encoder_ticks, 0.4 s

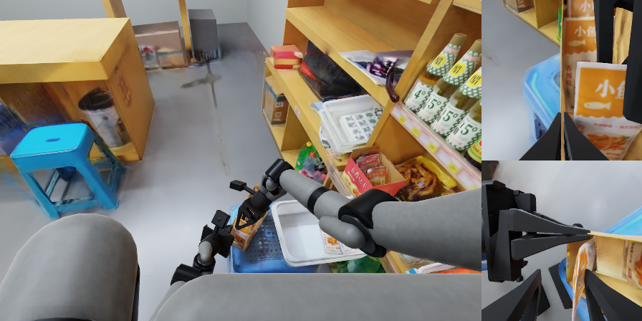R joints -21 -9 -27 -47 -22 47 -69, 449 61 115, -33 58 -75, 68 -40 -61, 39. L joints 23 18 -11 -85 -5 -8 -19, 459 99 72, 76 -47 -45, -53 -85 -1, 2. Torso joints 520. Base. Camera 61 59 805, 70 1 -72, 0 -100 0
1813,1950,1745,1515,1799,2583,1266,39,2311,2250,1928,1076,1991,1953,1834,2,520,0,0,2048

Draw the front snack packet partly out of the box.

1811,1950,1745,1514,1799,2586,1272,38,2309,2251,1925,1072,1990,1957,1834,0,520,0,0,2048
